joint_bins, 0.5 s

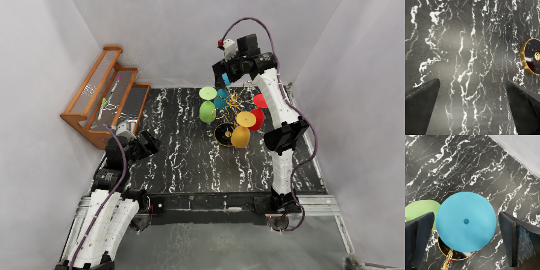R joints 20 126 147 -61 -17 -12, 492 -76 311, 60 52 -61, 66 -75 0, 88. L joints -6 30 35 -34 4 -29, 222 251 197, 87 -15 -47, 9 -89 45, 88. Camera -126 8 851, 51 2 -86, 0 -100 -3

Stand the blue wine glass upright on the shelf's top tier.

128 129 128 129 128 128 165 128 128 128 128 128 128 255
